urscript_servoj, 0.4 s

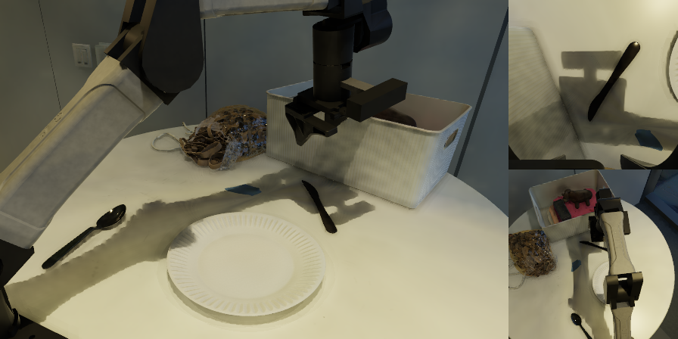R joints -33 138 143 -81 -4 91, 463 -230 135, 24 -7 -97, -81 54 -24, 63. Camera -132 -358 342, 84 34 -43, 39 -92 4
servoj([-0.5714, 2.4113, 2.4910, -1.4097, -0.0781, 1.5845])
rq_move(37)

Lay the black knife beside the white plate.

servoj([-0.5713, 2.6297, 2.6392, -1.5506, 0.0062, 2.0505])
